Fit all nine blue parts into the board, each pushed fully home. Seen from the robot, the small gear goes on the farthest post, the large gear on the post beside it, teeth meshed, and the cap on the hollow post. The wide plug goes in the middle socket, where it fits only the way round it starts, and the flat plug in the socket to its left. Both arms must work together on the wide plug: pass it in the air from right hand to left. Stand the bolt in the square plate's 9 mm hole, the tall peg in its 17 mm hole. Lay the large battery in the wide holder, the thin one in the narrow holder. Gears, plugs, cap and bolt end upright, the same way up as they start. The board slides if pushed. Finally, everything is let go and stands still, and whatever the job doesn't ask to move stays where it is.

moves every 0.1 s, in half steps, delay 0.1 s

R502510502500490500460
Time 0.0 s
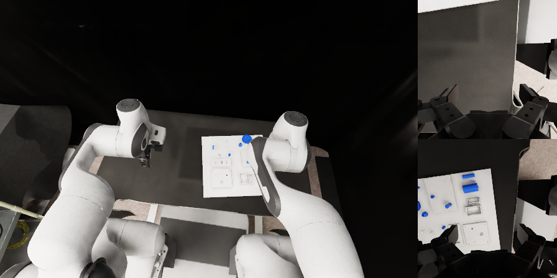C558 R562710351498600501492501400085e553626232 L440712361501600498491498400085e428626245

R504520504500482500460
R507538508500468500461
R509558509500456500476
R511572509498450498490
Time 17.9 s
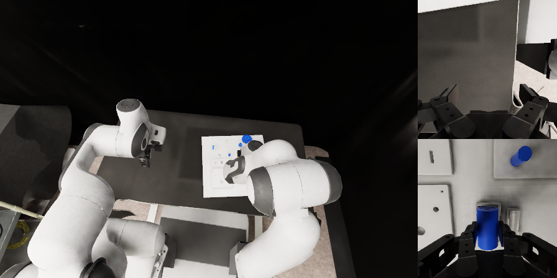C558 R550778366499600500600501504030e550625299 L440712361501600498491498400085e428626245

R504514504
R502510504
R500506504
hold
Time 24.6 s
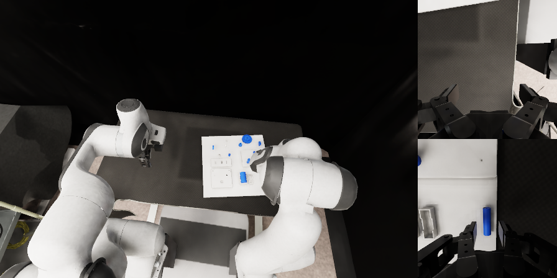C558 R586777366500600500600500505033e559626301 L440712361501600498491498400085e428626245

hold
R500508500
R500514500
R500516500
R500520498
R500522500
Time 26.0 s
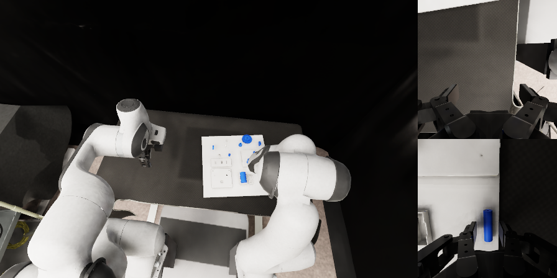C558 R586783366500600500600500504033e559628306 L440712361501600498491498400085e428626245

hold
hold
hold
hold
R500500500500500500467
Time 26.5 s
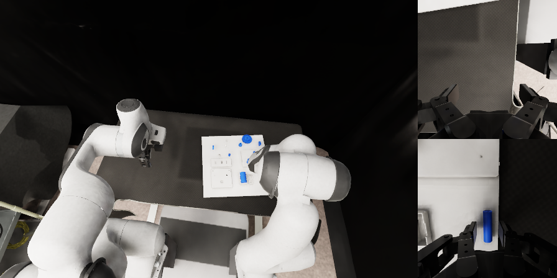C558 R586783366500600500600500505033e559628306 L440712361501600498491498400085e428626245

R500500500500500500467
R500500500500500500468
R500500500500500500483
R500500500500500500487
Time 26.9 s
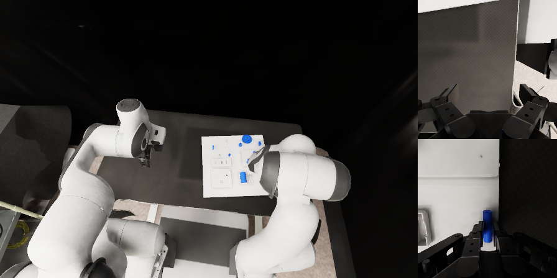C558 R586783366500600500600500505013e559628306 L440712361501600498491498400085e428626245

R500500500500500500487
R500500500500500500487
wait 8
R500496500
R500494500
R500486500
R500480500
R500470498
R500462496
R471442488494500500490
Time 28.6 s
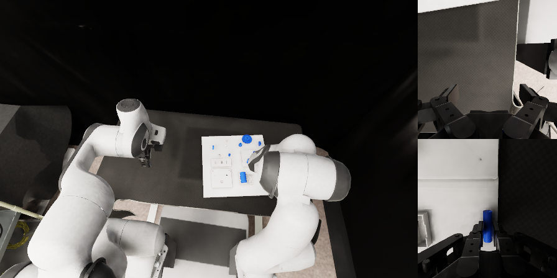C558 R587782367500600501600500505013e559628305 L440712361501600498491498400085e428626245

R440424479490502501490
R409430471488502501490
R393442466488502501490
R398460458490502501490
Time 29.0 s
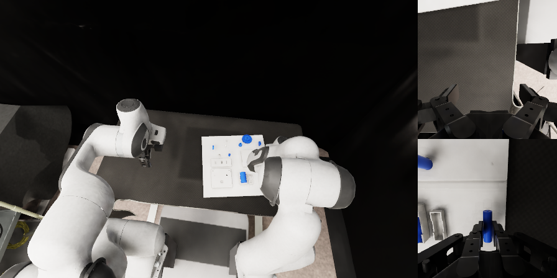C558 R578775368500600496600500505013e558625300 L440712361501600498491498400085e428626245

R412478453490502499490
R428488453490502499490
R440492457492502499490
R457490463494500498490
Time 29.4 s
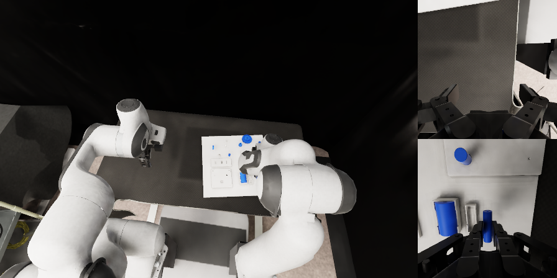C558 R566774365500600492600501504013e556623296 L440712361501600498491498400085e428626245

R469496468
R478502472
R482506475
R482508479
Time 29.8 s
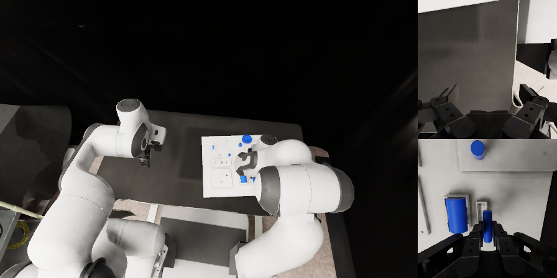C558 R563775363500600491600501505013e555624296 L440712361501600498491498400085e428626245

R485512485
R487514491
R490518495
R492516497
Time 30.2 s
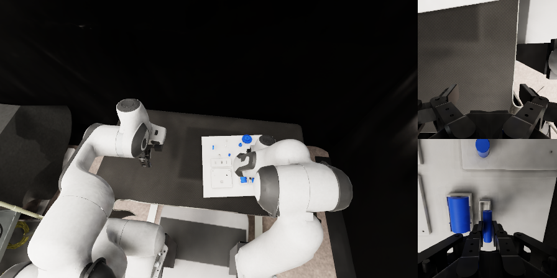C558 R562776363500600490600501506013e554624297 L440712361501600498491498400085e428626245

R494512496
R494506496
R494502498
R494500498
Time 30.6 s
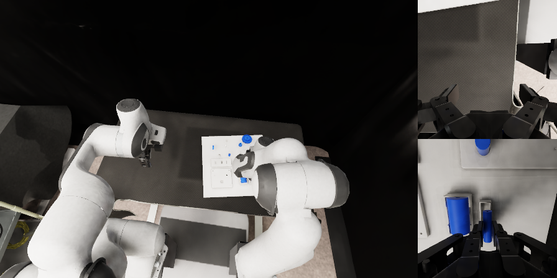C558 R562778363500600490600500505013e554625298 L440712361501600498491498400085e428626245

R494498498
R494498498
R494500498
hold
hold
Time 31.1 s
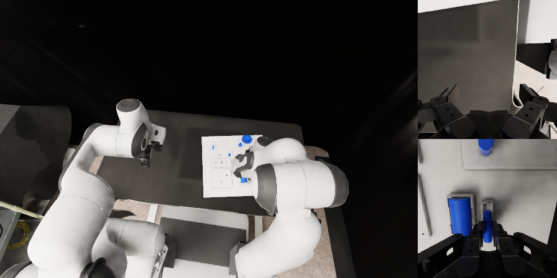C558 R560778363500600490600500505013e553625298 L440712361501600498491498400085e428626245

R504500498
R506500498
R506500498
hold
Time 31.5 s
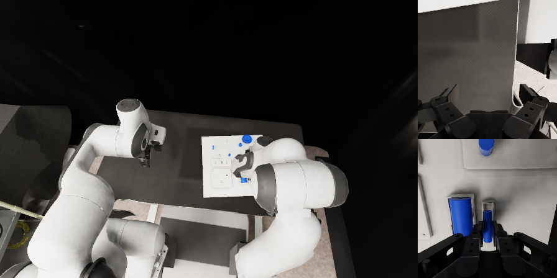C558 R561778363500600490600500504013e553625298 L440712361501600498491498400085e428626245

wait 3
R500502500
R500502502
R500504504
R500506504
R500508506
R501508508
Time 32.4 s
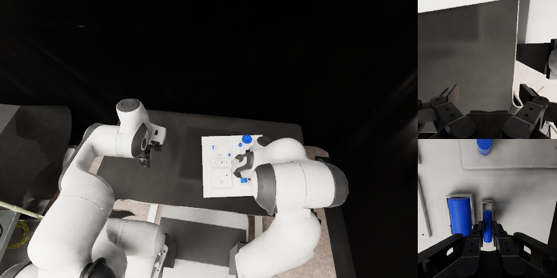C558 R561778363500599490600500504013e553625299 L440712361501600498491498400085e428626245

R499508512
R499508514
R497508516
R497510516
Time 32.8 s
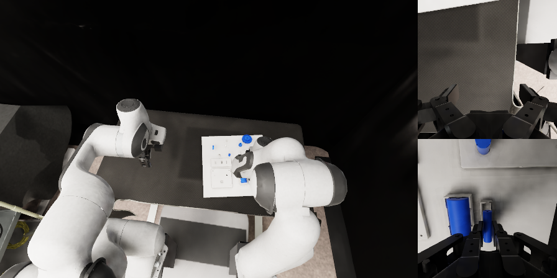C558 R561779363501599490600500503013e553625300 L440712361501600498491498400085e428626245

R497510516
R497510516
R495508516
R495508516
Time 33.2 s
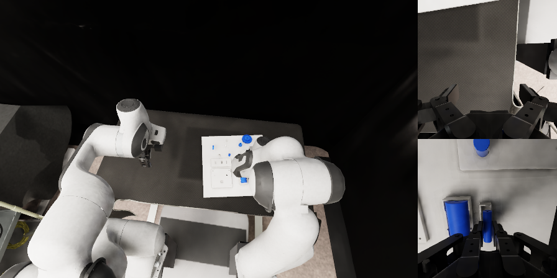C558 R561779364501599490600500503013e552626301 L440712361501600498491498400085e428626245

R497508514
R497508512
R497508510
R497508510
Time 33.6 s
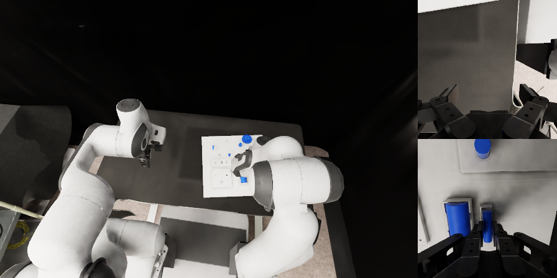C558 R561780364501599490600500503013e552626302 L440712361501600498491498400085e428626245

R497508510504498502490
R499506508508500501490
R500504504510500501490
R502502500512500501490
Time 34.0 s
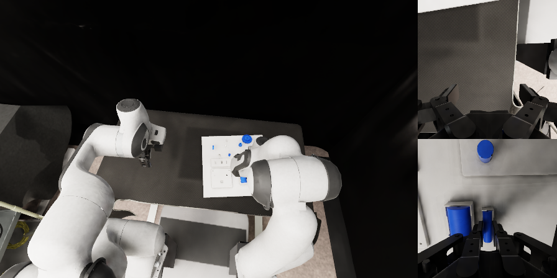C558 R560781365500600492600500504013e552626302 L440712361501600498491498400085e428626245

R502502500516500501490
R502502498518500501490
R502502500514500499490
R502502500510500499490
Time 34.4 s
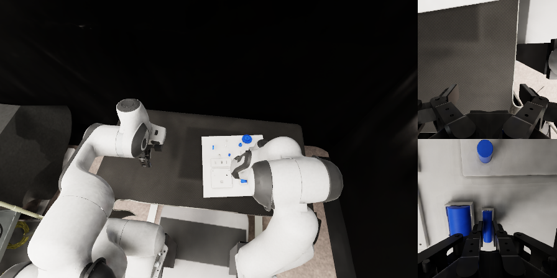C558 R560781365500600498600500504013e552626302 L440712361501600498491498400085e428626245

hold
hold
hold
hold
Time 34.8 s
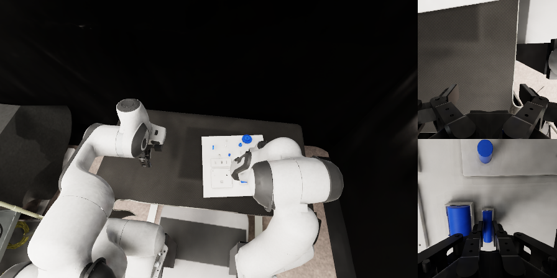C558 R560781365500600499600500504013e552626301 L440712361501600498491498400085e428626245

R502502500504500500514
R502502500504500500510
R502502500504500500510
R502502498
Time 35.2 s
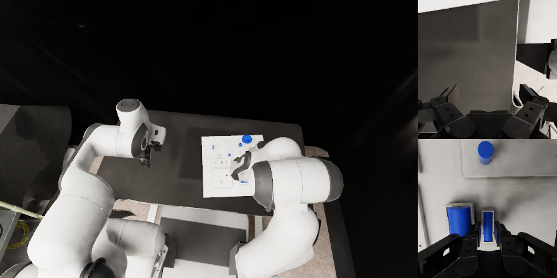C558 R560781366500600500600500504023e552626302 L440712361501600498491498400085e428626245

R501500492
R501498492
R501496492
R501496492
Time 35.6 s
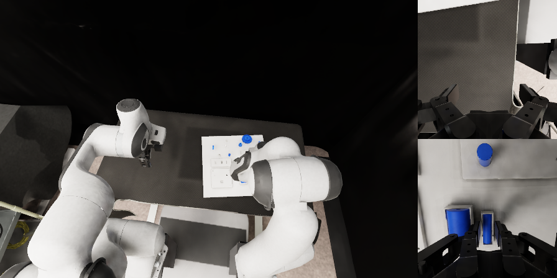C558 R561781366500600500600500504023e552626302 L440712361501600498491498400085e428626245

R501496492
R501496492
R501496492
R501496492
R501496492
R501490492
R501484492
R501472492
R501460492
R501442492
R499426490
R503422514498512500517
R505422540498522502517
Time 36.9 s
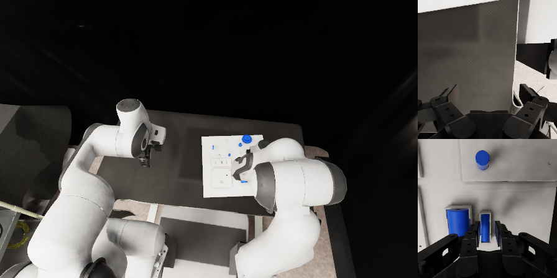C558 R561776367500600501600500503024e554625299 L440712361501600498491498400085e428626245

R511440565498530500516
R519458583498532498500
R523476586496532498500
R527492590496534498500
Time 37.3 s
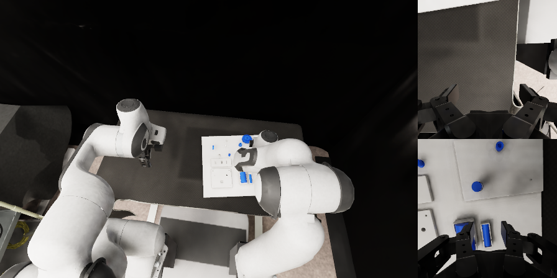C558 R562769378499600503599501489040e554624297 L440712361501600498491498400085e428626245

R530502596494536498500
R529506592494534498500
R527506590494532498500
R522504582494530498500
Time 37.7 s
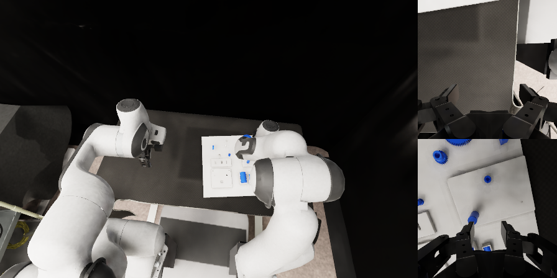C558 R566769390499600503597501474040e553628305 L440712361501600498491498400085e428626245

R520502573494528498500
R514498551494520498500
R511502539496514500500
R510504531496512500500
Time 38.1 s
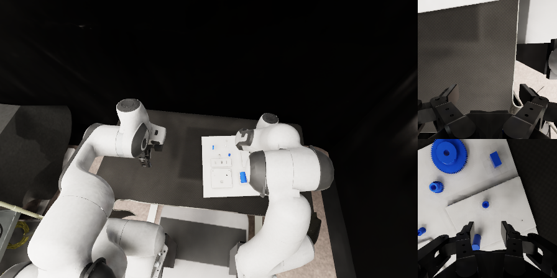C558 R568771399500600502594501466040e552632312 L440712361501600498491498400085e428626245

R508504527496510500500
R508504525496508500500
R506502524496508500500
R504502520496506500500
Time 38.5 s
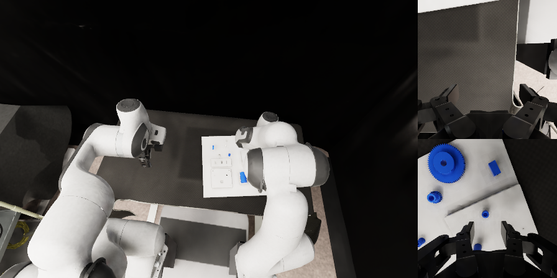C558 R569773402500600502593500464040e551634315 L440712361501600498491498400085e428626245

R501502518496506500500
R501502518496506500500
R501500516496506500500
R501496512496506500500
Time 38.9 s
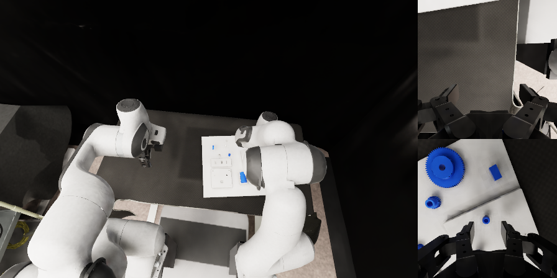C558 R569775404501600502593500463040e551636317 L440712361501600498491498400085e428626245

R501492510496506502500
R501488508496506502500
R500486506
R500486506
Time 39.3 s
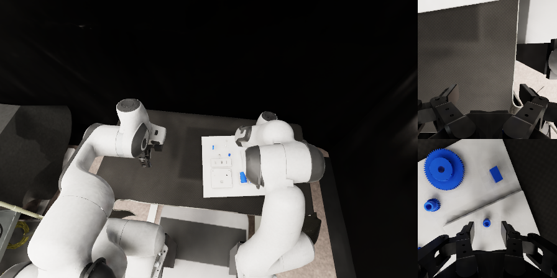C558 R569776404500600501593500463040e551637318 L440712361501600498491498400085e428626245

R500488506
R500490502
R500494500
R502498496
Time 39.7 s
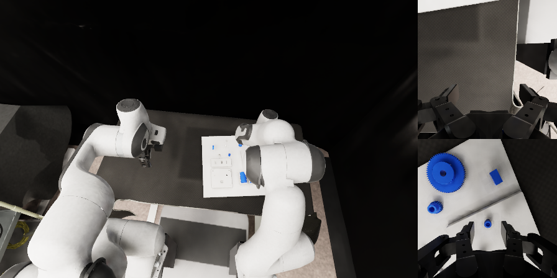C558 R569775405499600500592501461040e551637318 L440712361501600498491498400085e428626245

R502498496
R502498496
R502498496
R502498496
R502498496
R502498496
R502498496
R502498496
R502506498
R502512498
R502518498
R500520500
R500526500
R500530502
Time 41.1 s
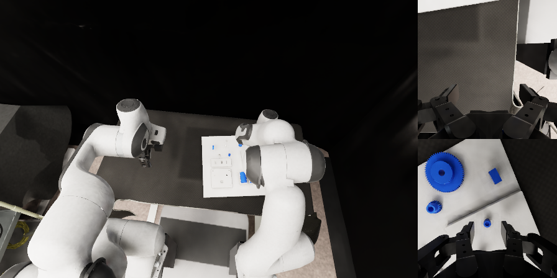C558 R569775405499600499592500460040e551637319 L440712361501600498491498400085e428626245

R500532504
R498528506
R499522508
R499518510
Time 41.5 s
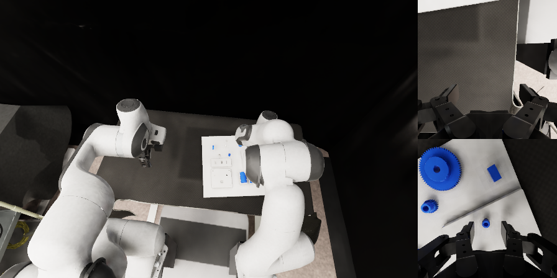C558 R570778404500600498592500461040e551638320 L440712361501600498491498400085e428626245

R499514510
R499512510
R499512508
R498510506
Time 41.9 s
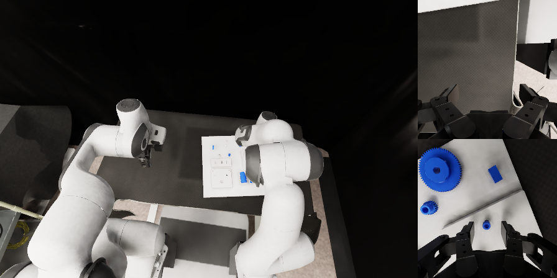C558 R569779405500600499592500461040e551638320 L440712361501600498491498400085e428626245

R498506504
R498502504
R498498504
R498496504
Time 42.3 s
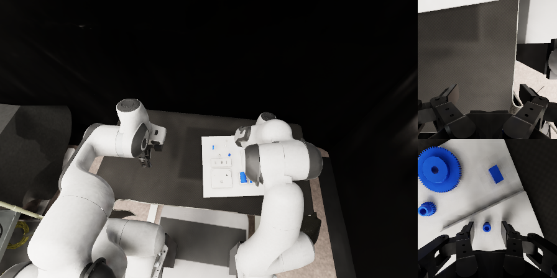C558 R569780405500600500592500461040e551639321 L440712361501600498491498400085e428626245

R500496504
R500498504
hold
hold
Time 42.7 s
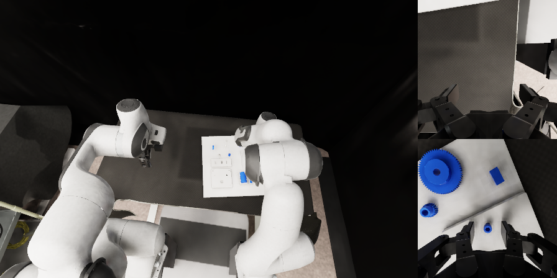C558 R569779405500600500592500461040e551639321 L440712361501600498491498400085e428626245

hold
hold
R500500498500498500460
R500500498500498500460
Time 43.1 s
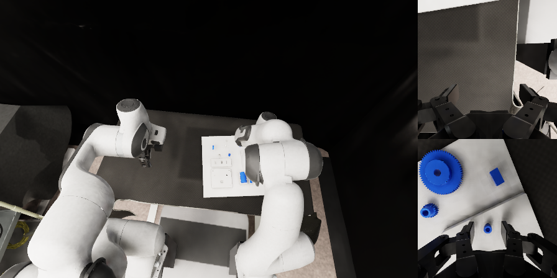C558 R569779405500600500592500461039e551639321 L440712361501600498491498400085e428626245

R500500498500500500461
R500500498500500500476
R500500498500500500489
R500502498500500500489
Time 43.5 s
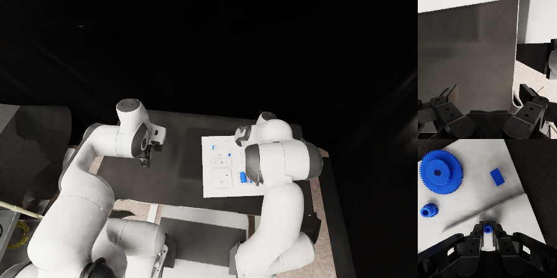C558 R569779406500600500592500461011e552638321 L440712361501600498491498400085e428626245

R500502498500500500489
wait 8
R500496498
R500490498
R500480498
R500470498
R500454498
R500438498
R500420498
R500406498
R480406477498506496490
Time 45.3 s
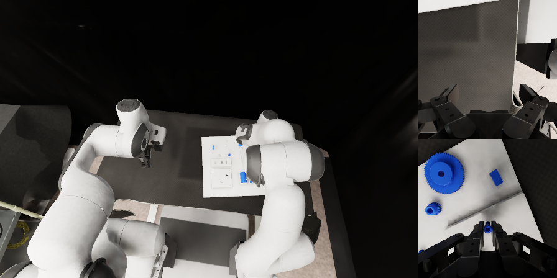C558 R569774406498600500592502461011e552636318 L440712361501600498491498400085e428626245

R463412457493512492490
R466436452493512492490
R455462435491514491490
R450482426491516491490
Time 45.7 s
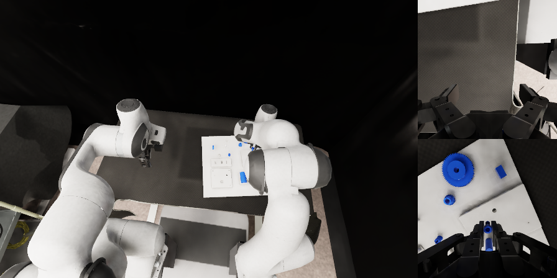C558 R563765403498600498590501457011e551632312 L440712361501600498491498400085e428626245

R447492418489520491490
R441494414489520491490
R441492412491520489490
R441488414491520489490
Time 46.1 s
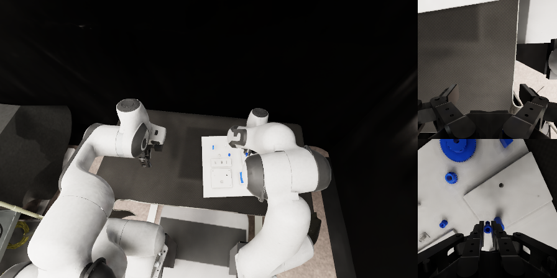C558 R553768394500600493586496449011e549630308 L440712361501600498491498400085e428626245

R439488414491520491490
R439488414491520491490
R441488416493518490490
R441490416493518490490
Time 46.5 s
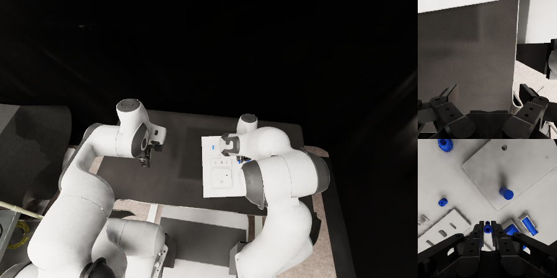C558 R543769383502599488580491441011e546628304 L440712361501600498491498400085e428626245

R442490420493518490490
R452488429493516492490
R463494441497512492490
R474500452500508494490
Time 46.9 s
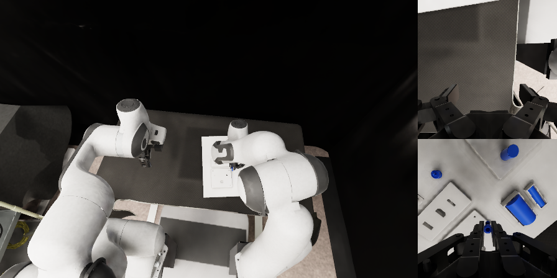C558 R533771374502599484575487435011e545627302 L440712361501600498491498400085e428626245

R479504460500506494490
R486502469502504496490
R488504479
R491506487504502496490
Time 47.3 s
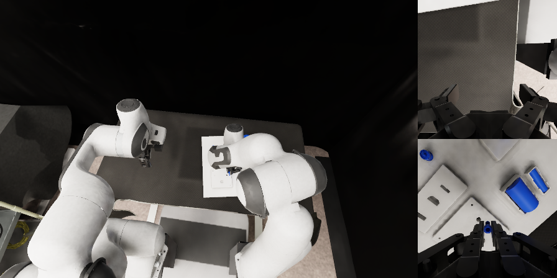C558 R531773370503598482574486434011e544627301 L440712361501600498491498400085e428626245

R489508491
R489508493
R492510499
R492514505
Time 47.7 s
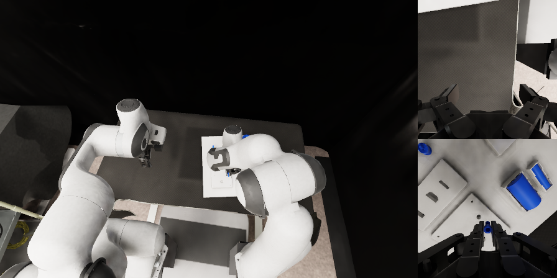C558 R529774369503598482574486435011e543627301 L440712361501600498491498400085e428626245

R493514511
R495512510
R493506511
R493502511
